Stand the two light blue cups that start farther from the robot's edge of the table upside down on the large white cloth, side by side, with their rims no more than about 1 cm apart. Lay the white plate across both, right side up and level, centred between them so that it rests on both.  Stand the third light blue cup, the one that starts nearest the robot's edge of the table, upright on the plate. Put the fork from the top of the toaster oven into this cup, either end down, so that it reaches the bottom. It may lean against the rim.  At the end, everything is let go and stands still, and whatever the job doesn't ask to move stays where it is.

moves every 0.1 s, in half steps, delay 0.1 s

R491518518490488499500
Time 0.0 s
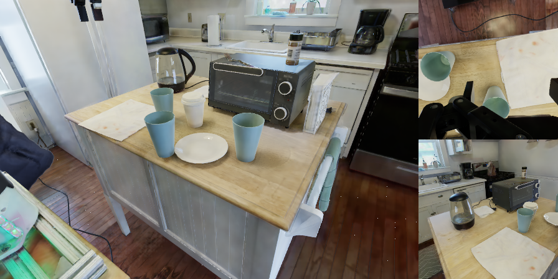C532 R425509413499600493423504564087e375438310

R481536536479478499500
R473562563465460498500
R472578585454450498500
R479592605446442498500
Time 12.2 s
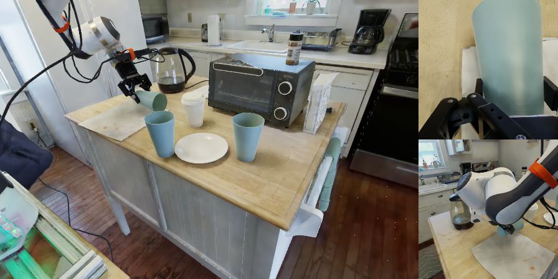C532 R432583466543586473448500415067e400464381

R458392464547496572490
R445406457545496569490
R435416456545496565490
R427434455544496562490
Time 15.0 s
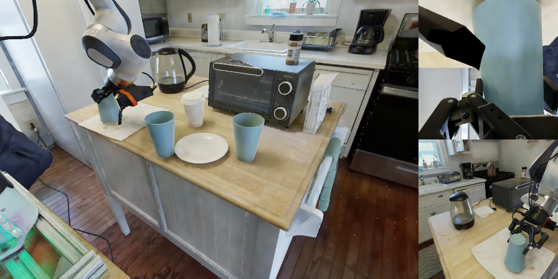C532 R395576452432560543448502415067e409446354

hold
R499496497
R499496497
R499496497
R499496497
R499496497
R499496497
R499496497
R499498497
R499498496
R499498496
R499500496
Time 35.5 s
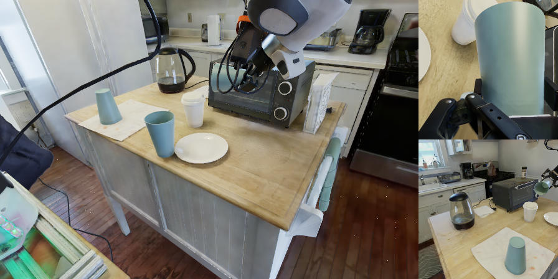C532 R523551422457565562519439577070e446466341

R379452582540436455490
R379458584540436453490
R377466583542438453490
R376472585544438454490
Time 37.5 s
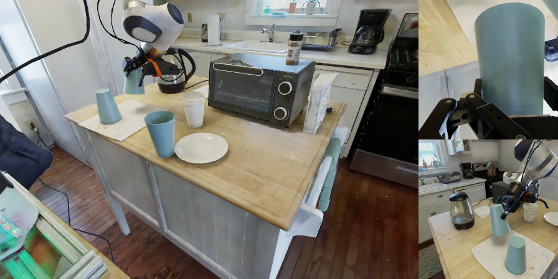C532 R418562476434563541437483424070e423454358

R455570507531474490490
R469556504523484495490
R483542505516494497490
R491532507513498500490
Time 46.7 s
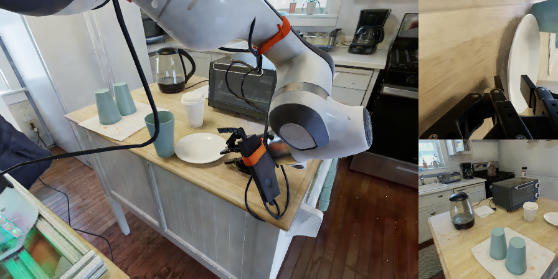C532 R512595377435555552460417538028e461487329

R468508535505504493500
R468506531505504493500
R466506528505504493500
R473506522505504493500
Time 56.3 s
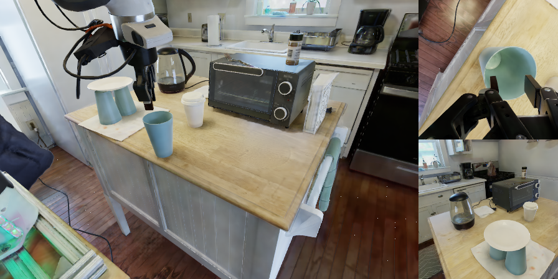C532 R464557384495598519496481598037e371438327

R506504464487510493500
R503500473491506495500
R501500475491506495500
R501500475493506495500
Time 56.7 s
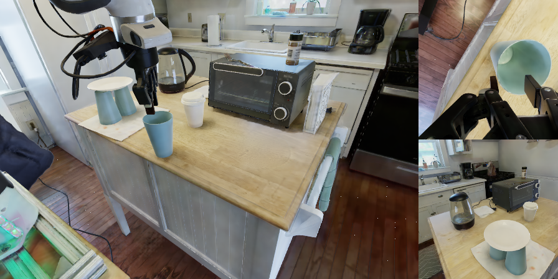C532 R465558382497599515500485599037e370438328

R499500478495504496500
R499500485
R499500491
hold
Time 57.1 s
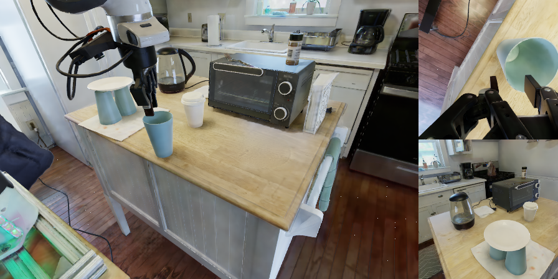C532 R465558379499599513502487599037e368438328

hold
hold
hold
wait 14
R501498503
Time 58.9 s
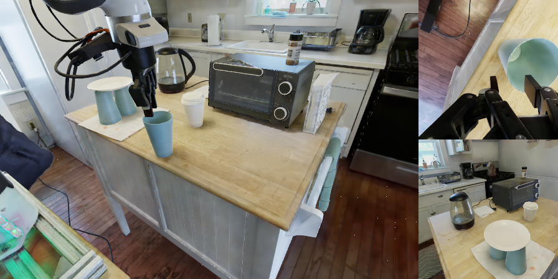C532 R465558379500599513502487599037e368438329

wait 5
R497510503
R494522504
R491542507
R488558510
R487568512
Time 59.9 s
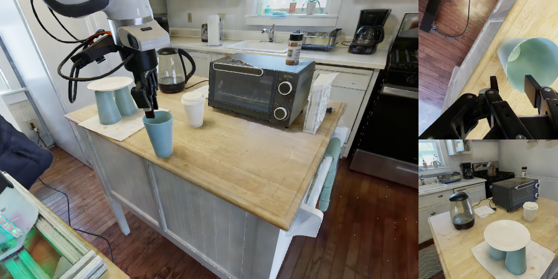C532 R466560379500599513502487599037e371438329

R487572512
R487560512
R490550511
R490532509
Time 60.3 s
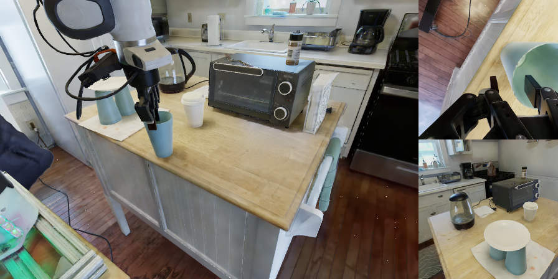C532 R465569380499599512501488599037e378437330

R491518507
R489508507501502498462
R490504505501502498462
R490502505501502498465
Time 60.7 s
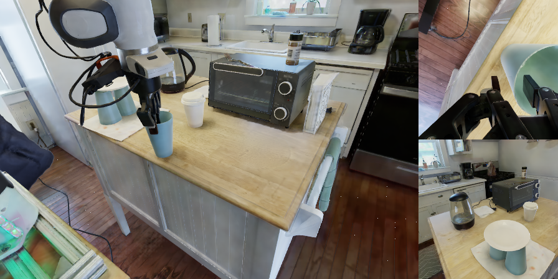C532 R465572381499599513501487599029e381437331

R491502501501502498475
R494500498499502497484
R497498497499502497493
R496482499
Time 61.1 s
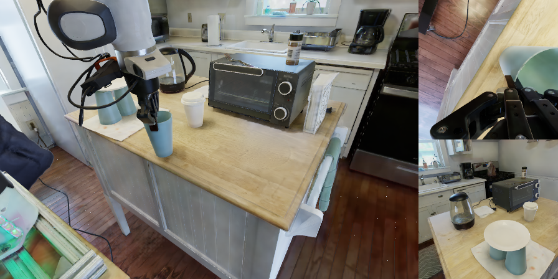C532 R464573381499599513501487599003e381437331

R496468501
R485438512500496500500
R473412522499492502497
R453384547499488502497
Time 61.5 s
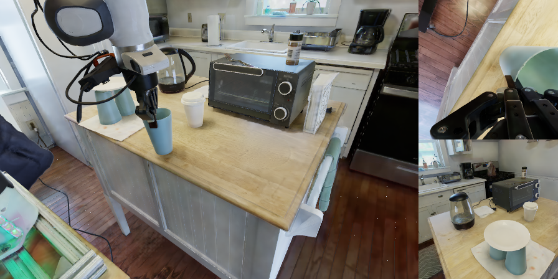C532 R463570382500599513501487599003e377437330

R440364566499486502497
R424362583500484500497
R411366594500484500497
R402380601499482502497
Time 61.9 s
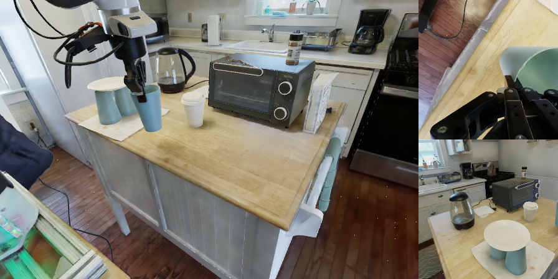C532 R455553393500599513494487599003e363440326

R399390604499482502497
R400400609499482504497
R400406613499484504497
R399414617498484506497
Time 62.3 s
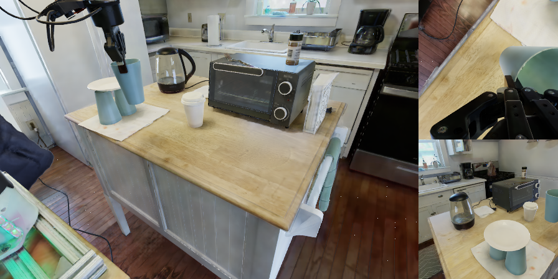C532 R439538410500599513484487598003e354442321

R397418621498486506497
R396430624497488508497
R394442630497490508497
R399468628497494509497
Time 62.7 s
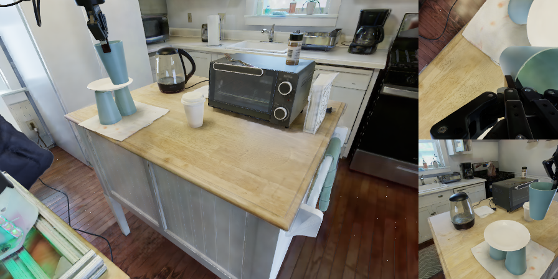C532 R422527427501599514477487597003e353443321

R406490626496496511497
R427516603494498511497
R449532590495498509497
R481540565496500505497
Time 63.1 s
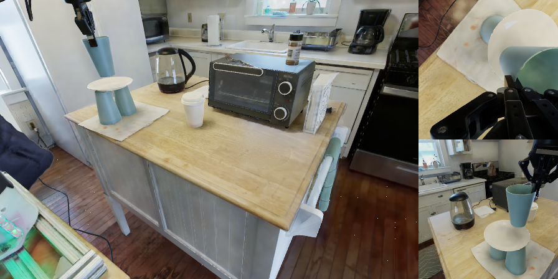C532 R405526443499599513476487596003e358441326

R501544545
R515536529
R519528519
R521516514
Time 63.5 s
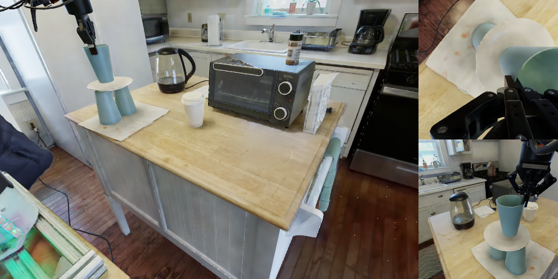C532 R401533449497599512476487596003e364439330

R520508509
R520500509
R521498507
R519496507
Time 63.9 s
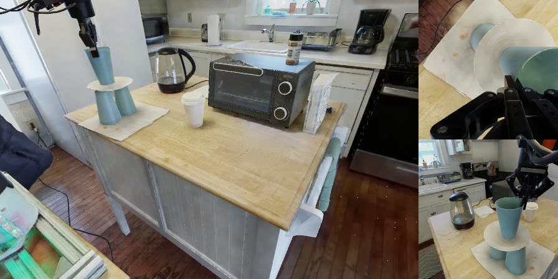C532 R402535449496599512476487596003e366439331

R519496507
R516496508
R510496508
R504496508
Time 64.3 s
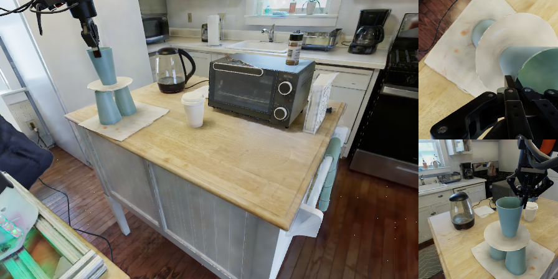C532 R404535450498599512476488596003e367439332

R501496504
hold
hold
R497500497
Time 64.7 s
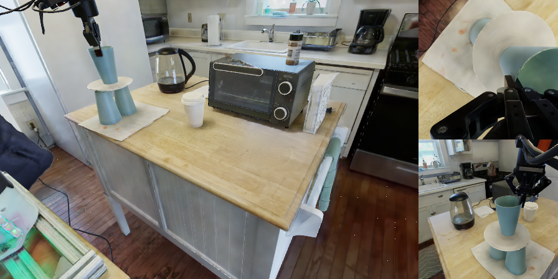C532 R404535451497599512476487596003e369439333

R498500495
R499500496
R499500496
R499500496
R499500496
R499500496
R499500496
R499500496
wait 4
R501502503501500503497
R501506509
R502514513502500505497
R501520520502500505497
R503524522504500506497
R502526524504500506497
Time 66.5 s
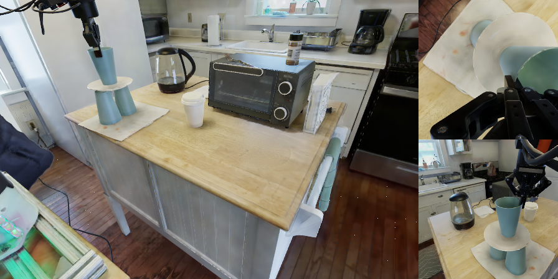C532 R404536451496599511476488596003e369439333

R503526522505500504497
R501524520
R502518518
R501516515
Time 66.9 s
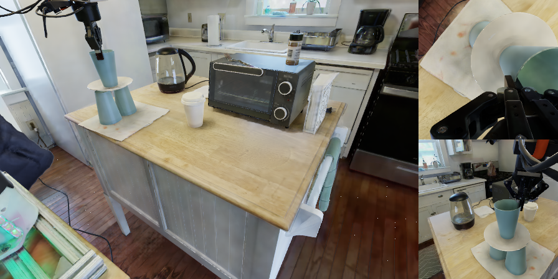C532 R404538452495599511477488596003e372438335

R502512513504500501529
R503510514504500501529
R503508514504500501527
R503508514504500501518
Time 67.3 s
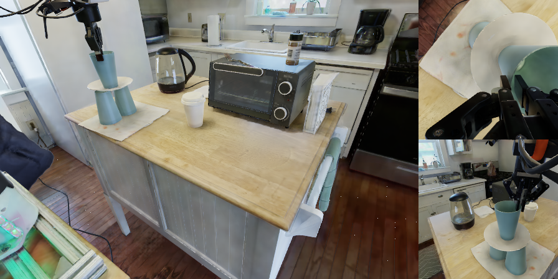C532 R404539452494599512477487596017e372438335

R503490510504500501510
R502474505
R508446503
R512424496503502503500
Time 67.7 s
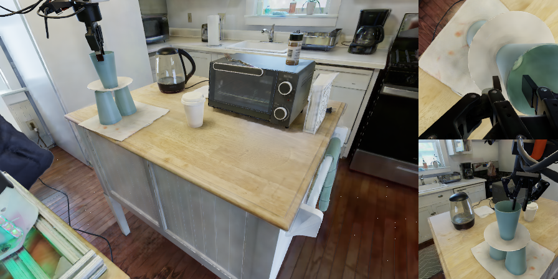C532 R405538453495599513477487596031e373438335

R531406492503510510500
R546398491505516515500
R579408492508526524500
R606420495510536531500
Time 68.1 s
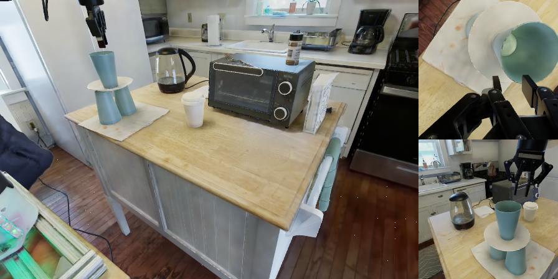C532 R411525452493599514484485598031e371438333

R634444499513542536500
R649462506513546541500
R655484513512548545500
R657496518513550547500
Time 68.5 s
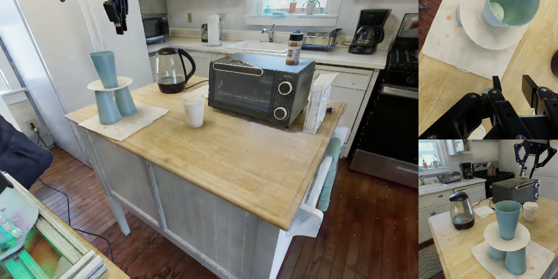C532 R433516450486596522509479597031e378438334

R658506522515550548500
R659510525515550548500
R660514527515550546500
R663516531515550546500
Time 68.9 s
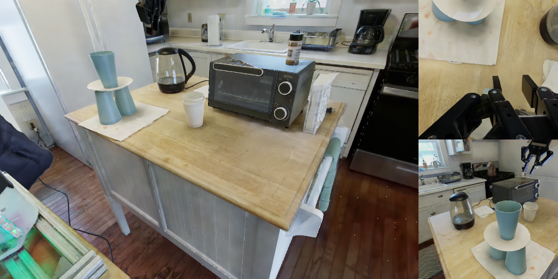C532 R459518449476591533539478589031e396438337

R665520531516550544500
R667522532516550544500
R671526533517550542500
R673528534517552542500
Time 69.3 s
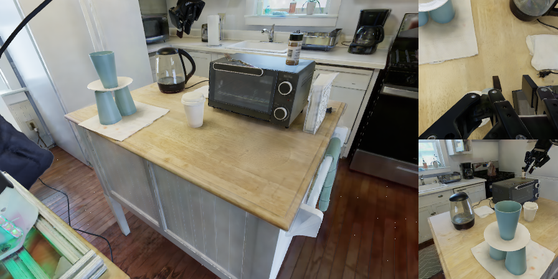C532 R484521449470584546565482574031e416444339

R674530535517552542500
R677532534517552542500
R673532532517550540500
R669532533518548538500
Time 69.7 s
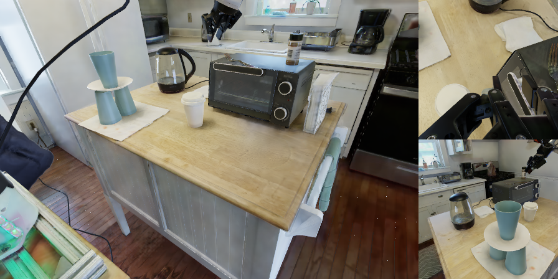C532 R510525450470575559585492553031e434454340

R648528532515542535500
R629524531515536531500
R583516530511524523500
R543508528507512515500
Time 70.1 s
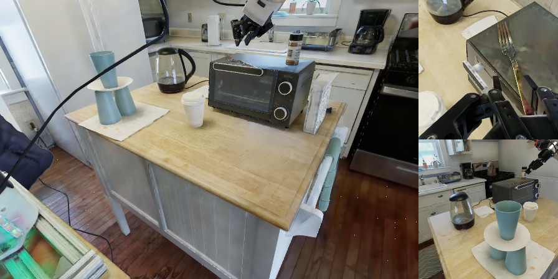C532 R532529450475567570595502532031e446466342

R514504526506504508500
R501500526502500505500
R496500524
R495504520
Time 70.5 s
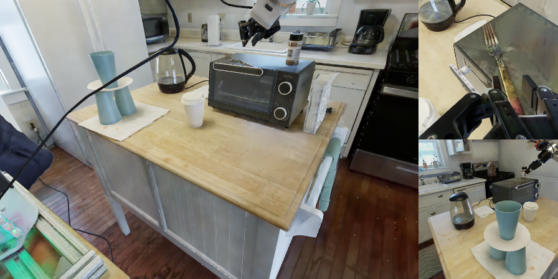C532 R536529452475565572596505529031e450471343

R497508514
R500508506
R502506501
hold
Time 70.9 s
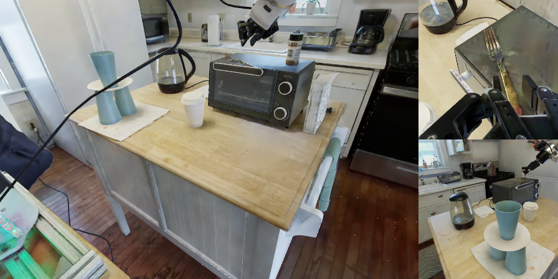C532 R535530454474564572595506529031e450472344

hold
hold
hold
hold
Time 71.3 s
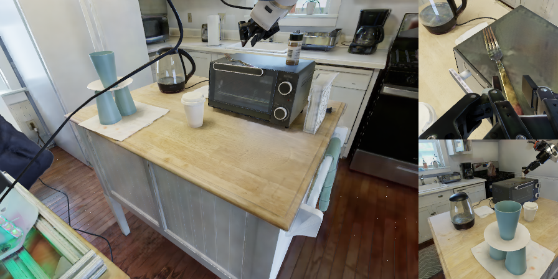C532 R536530454474564572595506529031e450473345

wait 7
R494510511
R493522521
R490538535500498500500
R490552545
R495560549501498498500
R499564551
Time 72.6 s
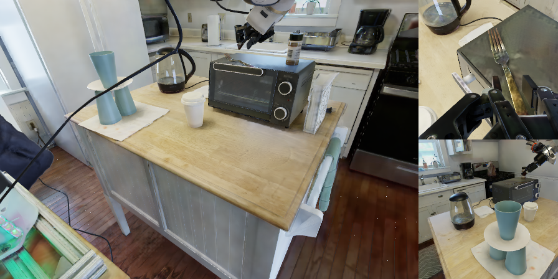C532 R532534458471564571595508531031e451474346

R505560544
R509554539
R515548529
R518544521502502494500
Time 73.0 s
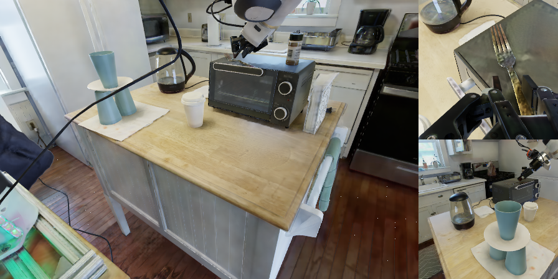C532 R529542464470564571594509532031e452478350

R519538513502502494500
R520532509502502494500
R519530507
R517530506
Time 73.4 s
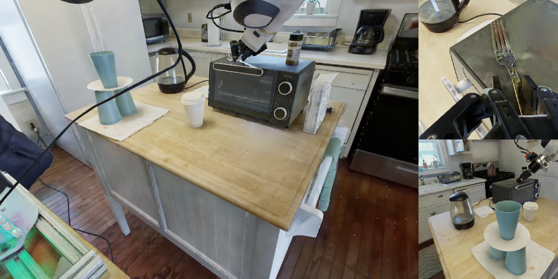C532 R530545465470563571594508532031e452480350

R517528506499502496468
R515526505499502496468
R513526505499502496471
R511524506499502497481
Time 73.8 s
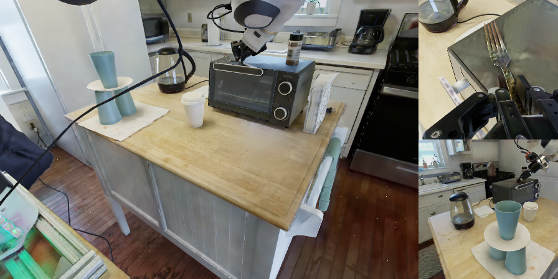C532 R530545465471563572594508532014e453480351

R511522506499502497489
R511518504
R511506504
R511492504
